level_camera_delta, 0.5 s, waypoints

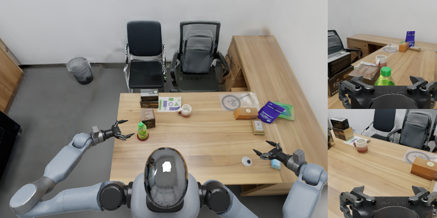R 576 1049 394, -41 59 70, 87 1 50, 103. L -195 1064 519, 84 29 46, 49 -2 -87, 103. Camera 1280, 1 85 52, 100 -1 0

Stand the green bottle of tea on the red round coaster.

L468477484501499500501
